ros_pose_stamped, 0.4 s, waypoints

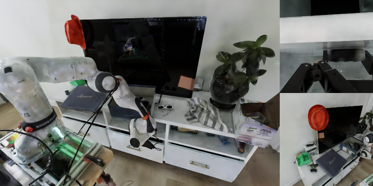R 554 -290 14, 87 8 -48, -7 100 3, 59. Camera -174 -631 906, 71 42 -56, 48 -88 -5
pose: {position: {x: 0.5540, y: -0.2901, z: 0.0145}, orientation: {x: -0.024, y: 0.860, z: 0.033, w: 0.508}}
gripper: {position: 0.0591}

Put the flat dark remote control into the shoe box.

pose: {position: {x: 0.5468, y: -0.2907, z: 0.0194}, orientation: {x: -0.024, y: 0.861, z: 0.033, w: 0.508}}
gripper: {position: 0.0191}
